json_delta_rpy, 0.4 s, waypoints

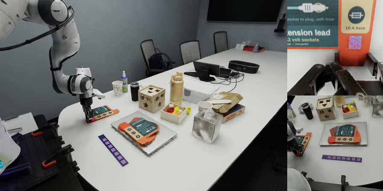R 426 274 18, -6 -1 -100, -6 -100 1, 49. Camera 123 -661 629, 57 69 -44, 77 -64 -2

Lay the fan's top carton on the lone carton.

{"arm": {"position": {"x": -0.3, "y": 0.8, "z": -0.3}, "rotation": {"roll": 0.2, "pitch": -0.1, "yaw": -0.3}, "grip": 0.47}}
